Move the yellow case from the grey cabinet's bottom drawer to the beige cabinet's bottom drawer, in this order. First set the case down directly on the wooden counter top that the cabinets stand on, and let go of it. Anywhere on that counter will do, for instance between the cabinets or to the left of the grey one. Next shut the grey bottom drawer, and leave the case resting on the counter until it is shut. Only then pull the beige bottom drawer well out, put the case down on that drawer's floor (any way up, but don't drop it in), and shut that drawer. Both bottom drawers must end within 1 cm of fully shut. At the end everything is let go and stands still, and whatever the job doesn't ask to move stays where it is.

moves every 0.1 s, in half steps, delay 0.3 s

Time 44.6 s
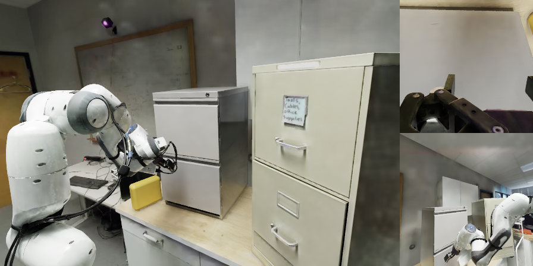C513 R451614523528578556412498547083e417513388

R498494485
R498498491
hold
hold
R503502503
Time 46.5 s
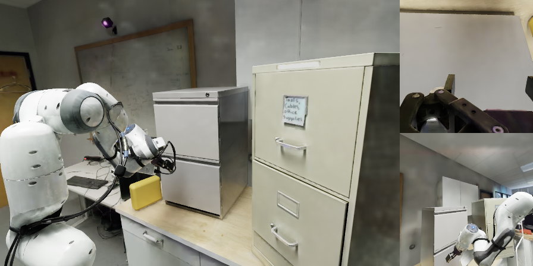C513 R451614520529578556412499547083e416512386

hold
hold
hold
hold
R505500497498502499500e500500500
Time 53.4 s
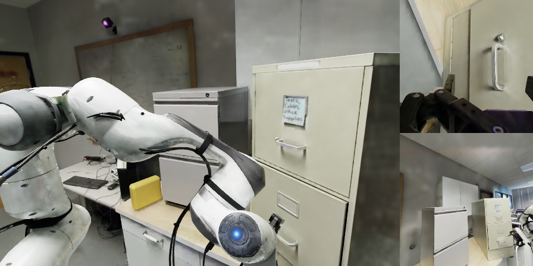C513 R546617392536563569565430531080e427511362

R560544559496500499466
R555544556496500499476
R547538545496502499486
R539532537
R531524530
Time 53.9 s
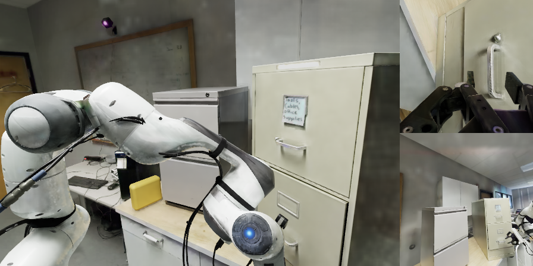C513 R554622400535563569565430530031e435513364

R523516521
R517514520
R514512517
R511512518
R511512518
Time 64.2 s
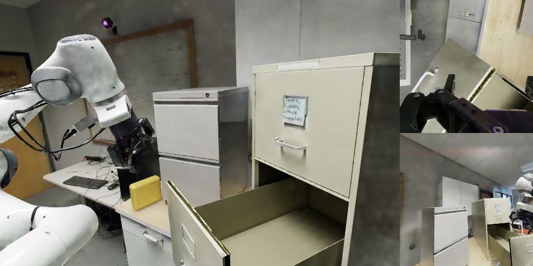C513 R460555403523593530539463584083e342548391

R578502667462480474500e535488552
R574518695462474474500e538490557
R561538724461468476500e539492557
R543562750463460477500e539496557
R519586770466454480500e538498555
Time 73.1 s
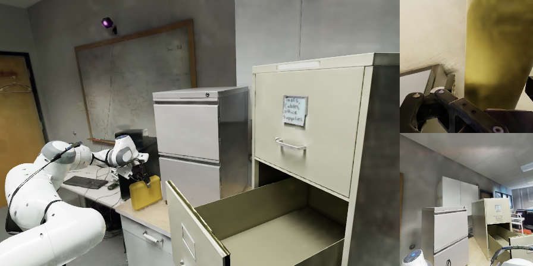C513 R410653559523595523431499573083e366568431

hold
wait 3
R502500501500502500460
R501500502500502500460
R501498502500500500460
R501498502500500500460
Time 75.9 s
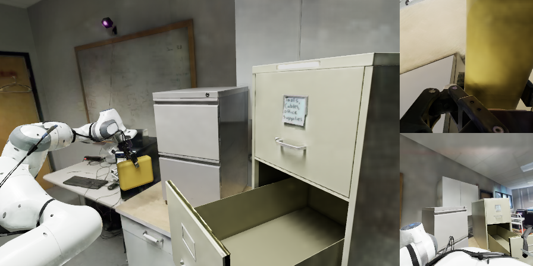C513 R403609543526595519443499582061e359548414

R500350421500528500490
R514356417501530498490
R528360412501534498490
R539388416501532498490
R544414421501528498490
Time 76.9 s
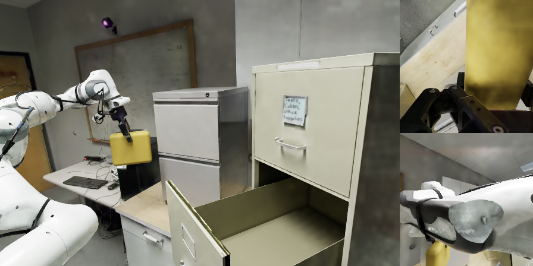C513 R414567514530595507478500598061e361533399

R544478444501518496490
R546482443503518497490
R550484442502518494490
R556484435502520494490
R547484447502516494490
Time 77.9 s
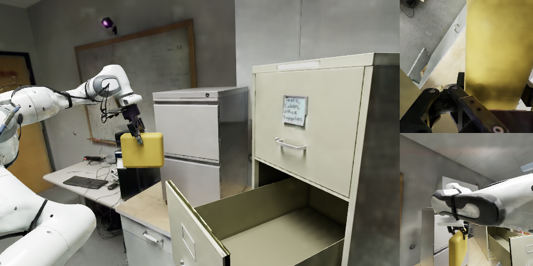C513 R434566493528596499502500600061e360530393

R554480445501518490490
R562480439501520488490
R551478448501516488490
R555478447501518488490
R561476447501518488490
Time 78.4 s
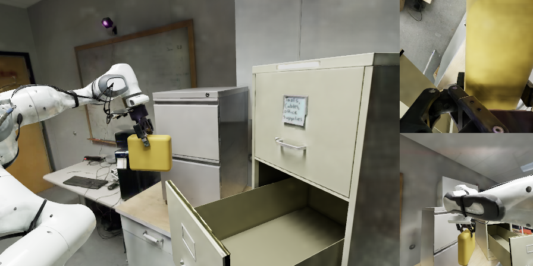C513 R446566483527596495514501599061e360530392

R569476441501520488490
R560476451501518488490
R565476450501518488490
R567476449500518487490
R573474442500520485490
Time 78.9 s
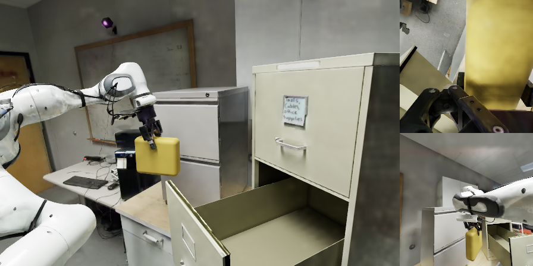C513 R456566472526596492526501597061e361529392

R562474453500516485490
R564474452500518485490
R569472449500518485490
R577472443500520485490
R566472453500516485490
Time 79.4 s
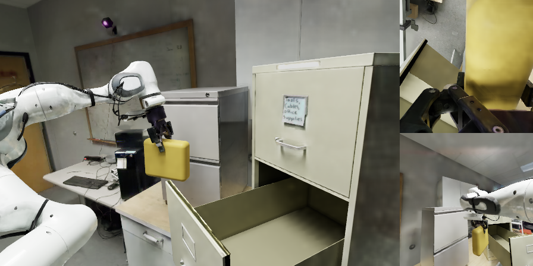C513 R467566462524596488537502593061e363529395

R568474453500518487490
R570474452500518487490
R578472446500520487490
R567472455501516488490
R570472454501516488490
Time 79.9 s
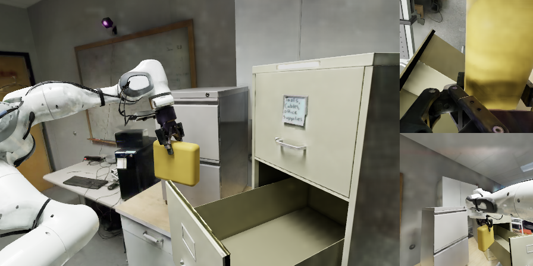C513 R478566451523596485548502588061e366528398

R572472452501516488490
R578472448499518489490
R567474457499514489490
R569474456499516489490
R574472455499516489490
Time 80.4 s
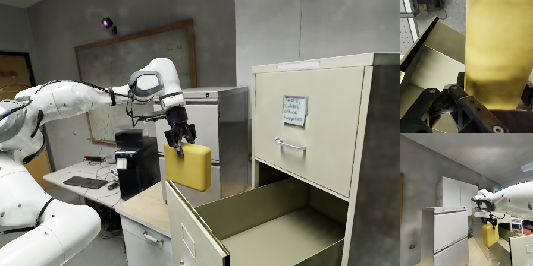C513 R489566440522596482559502581061e371527401

R579472450499518489490
R569472462499516489490
R572470461499516489490
R573470459499516489490
R579468452497518489490
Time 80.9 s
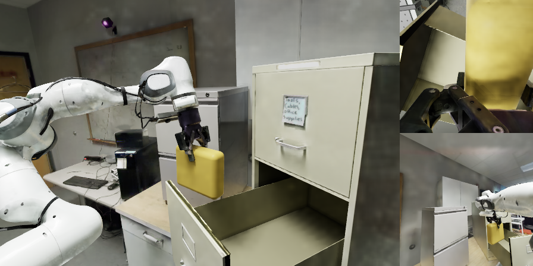C513 R500566429520596479568502573061e377525403

R569466462496514491490
R569468458496516491490
R570466454498516491490
R575466445496518491490
R565468456496514491490
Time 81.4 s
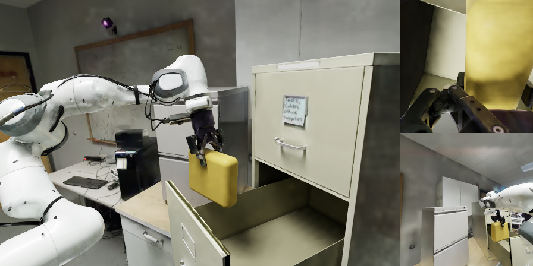C513 R510567418517596477576502565061e385523405

R562472452496514491490
R561474447496516491490
R562476437497518489490
R554474451496514491490
R550494456496512491490
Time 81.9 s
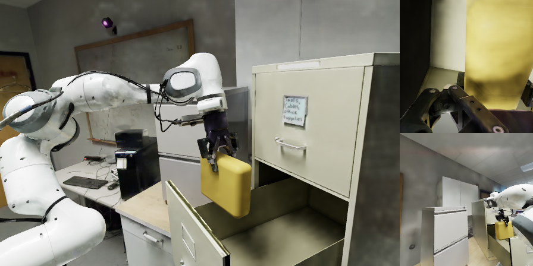C513 R519567406514596475583502555061e393521405

R547514460495510490490
R548530458495512490490
R540550464495510490490
R534564470495506490490
R529572479495504490490
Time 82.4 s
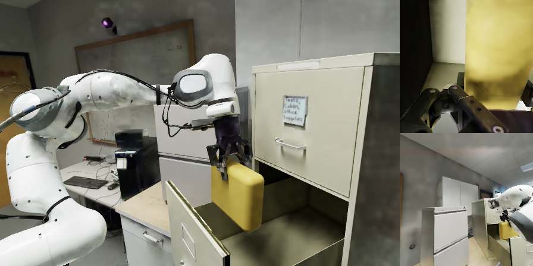C513 R525571396512596475588502547061e399520404

R524552490495502490490
R521554498495502490490
R520558502495500490490
R520568504497500489490
R520554504497500489490
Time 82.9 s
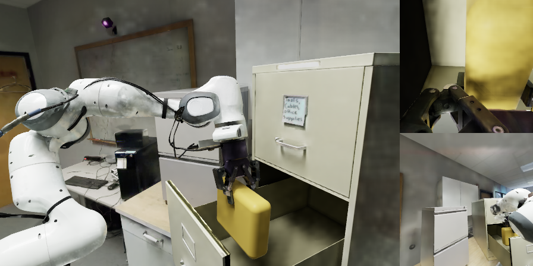C513 R527586391510596473590503544061e401520405

R520556502499500489490
R520558502499500489490
R522562502499500489490
R522554502496500491490
R522544502498500491490
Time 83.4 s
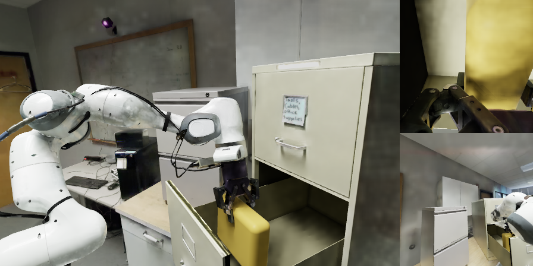C513 R527601391511596472590503544061e401521407

R524534503499500489490
R524526505499500489490
R524518505501500490490
R524512505501498490490
R526508505501498490490
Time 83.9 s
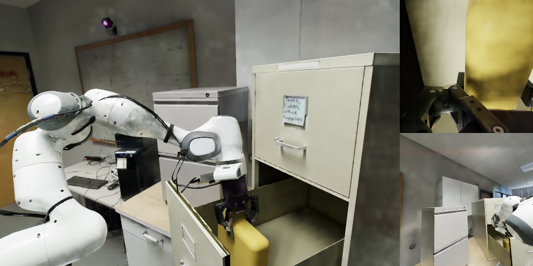C513 R527613390511595471590503543061e403522408

R526504505500498492490
R526504505500500492490
R526506505500500492490
R524508505500500492490
R522506504500500492490
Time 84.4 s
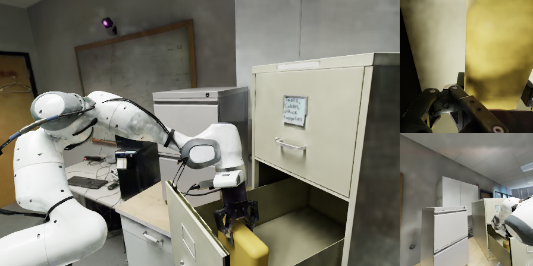C513 R527617390511595471590503544061e404522409

R521506506500500492490
R519506506500500492490
R519506506500500492490
R519506506500500492490
R519506506500500492490
R519506506500500492490
R519506506500500492490
R519506506500500492490
R510504503500500492522
R500500500500500492522
R500470500500500492522
R500440500500498492515
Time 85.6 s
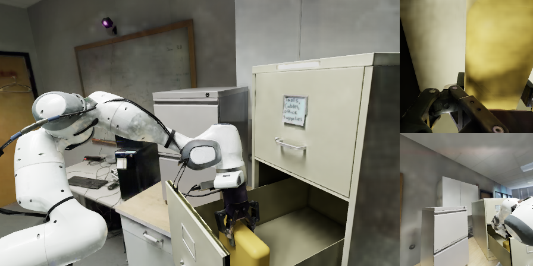C513 R527617390512595471590502544062e404522409

R501392502500492492506
R494358505499486496500
R486346504497470495500
R478348504495458494500
R468360501495448496500
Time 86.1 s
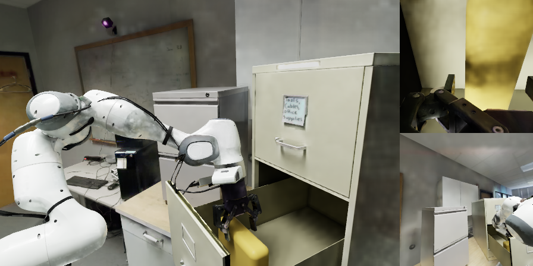C513 R527609389514595473590500544083e400522407

R463370499493444496500
R461376499493442496500
R459378496493442496500
R454390495495442496500
R448398493495440496500
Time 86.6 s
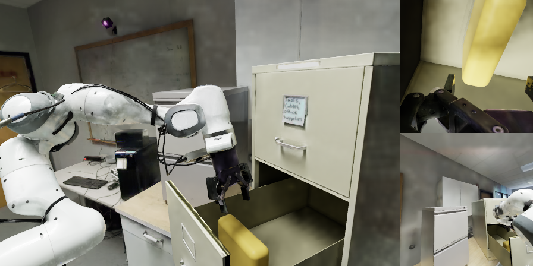C513 R522585389522595479574498568083e388522404

R436416490495440496500
R427430487495440494500
R413452483495442494500
R404468480494442492500
R396480478494442492500
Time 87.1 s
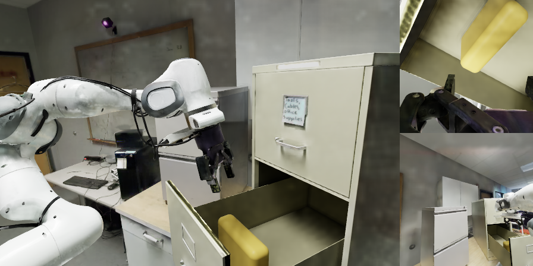C513 R514569387528595488545497589083e376523398

R392488477496442493500
R417490484496456493500
R418492482496456491500
R414492481496454491500
R430492484496462493500
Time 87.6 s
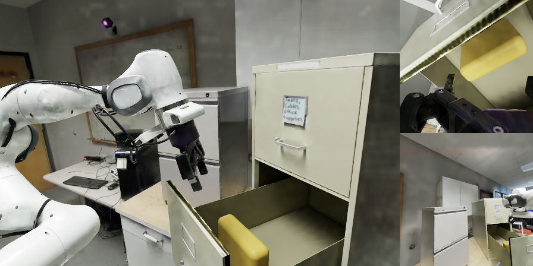C513 R498566384531595498514497599083e361528391

R426496482496458491500
R422504481496454491500
R427528481496448491500
R434550485498446491500
R457570491498452491500
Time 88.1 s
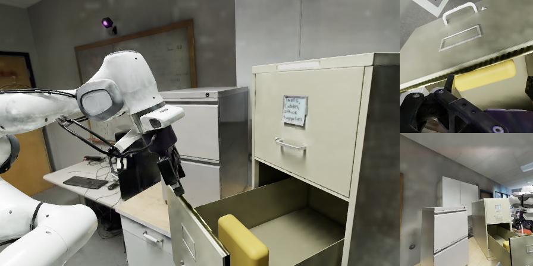C513 R486567381531595506489497599083e350535384

R478584498498458491500
R496570499497468489500
R519550506497476489500
R537528515498482487500
R544508519500488487500
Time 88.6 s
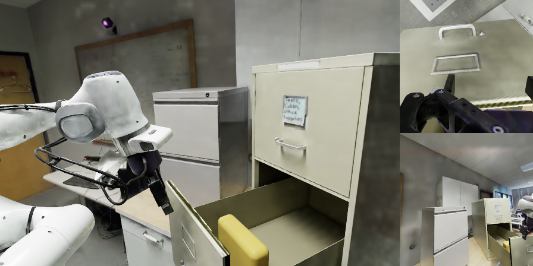C513 R477581379527595515463496593083e343541377

R549496525501490490500
R549490525500492492500
R550486527500494492500
R552482528500494492500
R552478530500494492500
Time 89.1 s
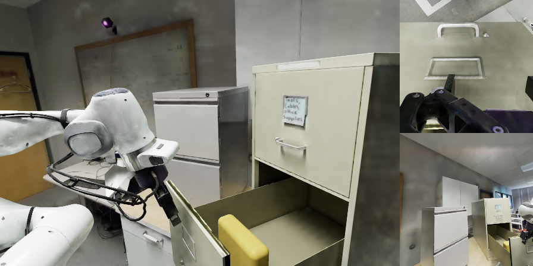C513 R481587380529595515458498591083e344539374

R563476535503496490500
R579474542504498487500
R603474553507498483500
R619476562508498479500
R630476567510498480500
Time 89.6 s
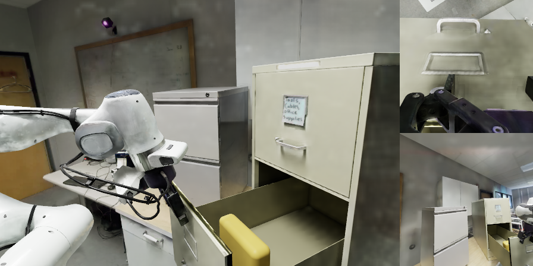C513 R486588383528595514457499590083e349534374

R608474557509498482500
R608474557509500484500
R612474558509500482500
R621474563510500480500
R606474556509500482500
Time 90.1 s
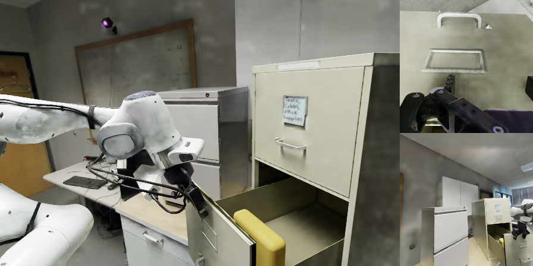C513 R499588389533593517456499590083e358526375

R610472557509500482500
R616472559509500482500
R623472563508500479500
R608472557508500481500
R612472558509500482500
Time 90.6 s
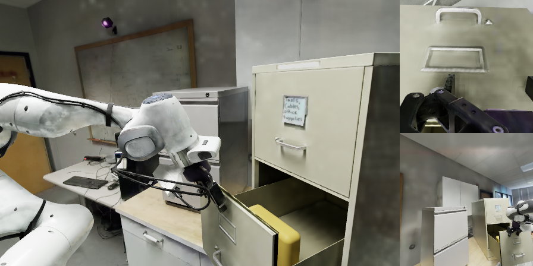C513 R512588396538590520456499590083e369519374

R616470559509500482500
R623470563510500480500
R608470557509500482500
R614470558509500482500
R617468562509500482500
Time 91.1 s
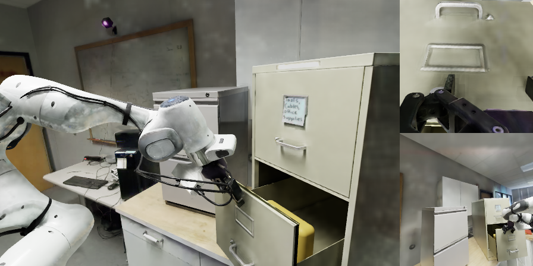C513 R526588402544587522456500590083e382513375

R625468564510500480500
R610468557509500482500
R614468558509500482500
R618468560510500480500
R618466560510500480500
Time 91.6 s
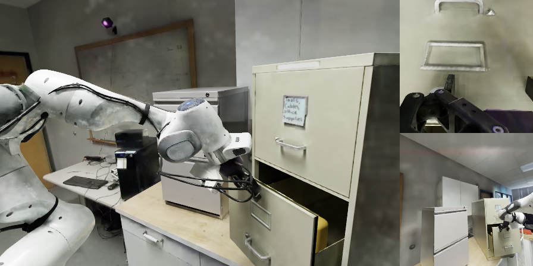C513 R540588409548584524456499590083e395510375

R612466558507500483500
R605466554506500485500
R585466544506500487500
R574466538505500489500
R567466534505500489500
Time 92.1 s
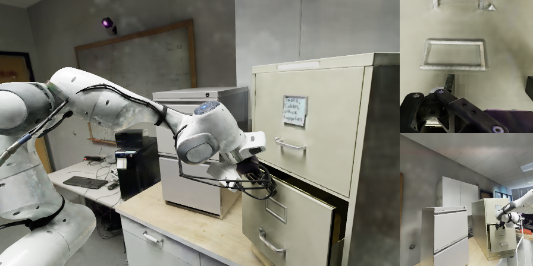C513 R553588415552581526456499590083e408509374

R561466533503500488500
R556466529503500488500
R552466528503500488500
R548466527505500489500
R545466524505500489500
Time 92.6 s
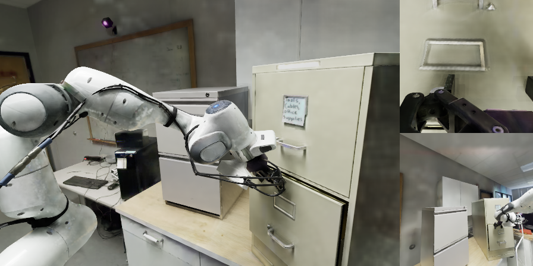C513 R559589418552581527456499590083e416509373

R543466523505500489500
R541464523503500488500
R541464523503500488500
R539464522503500488500
R539464522503500488500
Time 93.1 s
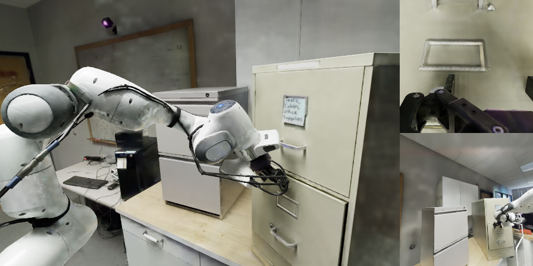C513 R561589420552581527456498590083e419510372

R539464522503500488500
R539464522503500488500
R539464522503500488500
R539464522505500489500
R541464523505500489500
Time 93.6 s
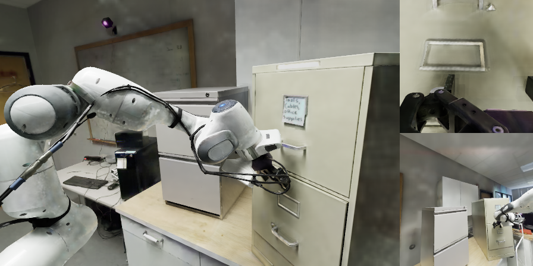C513 R563589420552581526456499590083e420510372

R541464523505500489500
R540464520503500488500
R536464519503500488500
R534464518503500488500
R532464518506500487500
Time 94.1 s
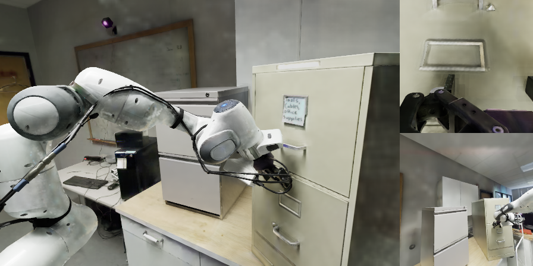C513 R564589421552581527456499590083e421510372

R532464518506500487500
R532464518506500487500
R532464518506500487500
R532464518506500487500
R505462504506500487500
R479460492506500487500
R476460491504500487500
R460436480500500487500
R448412472497500489500
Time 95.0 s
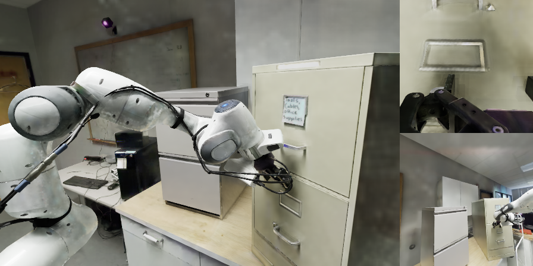C513 R564589421552581528456496590083e420510372

R435382464495500488500
R424362461495498490500
R425366465496498493500
R429380471496498493500
R449416483498498493500
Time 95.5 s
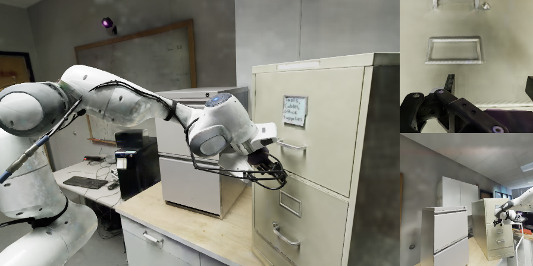C513 R558578417554579529457496590083e411509374

R467448492498496493500
R482470499500496494500
R487480500500496494500
R489480501500496494500
R491476504500496494500
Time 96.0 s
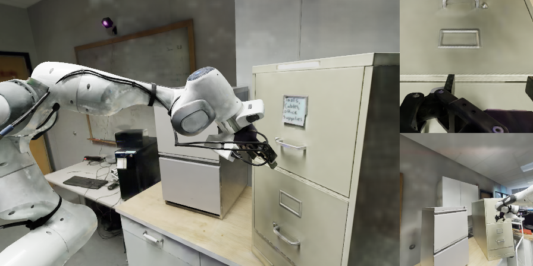C513 R550565414555579527458498591083e398510377

R491478502500496494500
R493482502
R494492500
hold
hold
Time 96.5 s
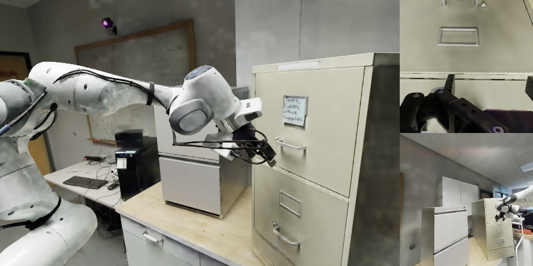C513 R549563414556578528456499590083e397510377

R502502499
R504502499
R504500501
R504500501
R504500501
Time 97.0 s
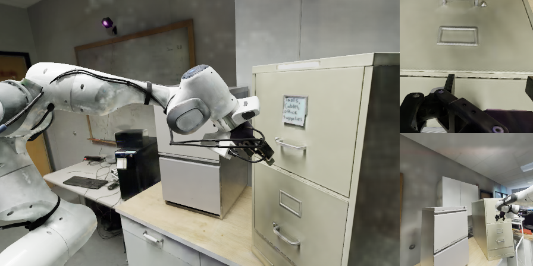C513 R548563414556578528456500590083e395510377

R504500501
R504500501
R504500501
R504500501
R504500501
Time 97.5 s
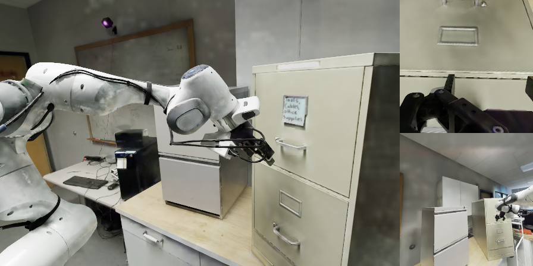C513 R548563414556578528456500590083e395510377

R504500501
R504500501
R504498501
R504498501
R504496501
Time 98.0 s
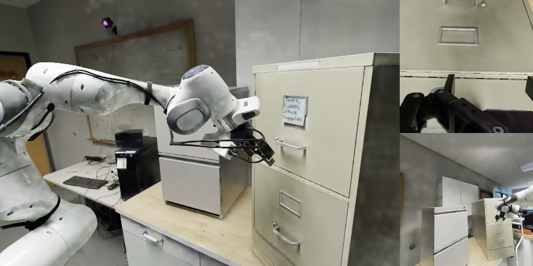C513 R548563414556578528456499590083e395510377

R504498501
R501498502
R501498502
done
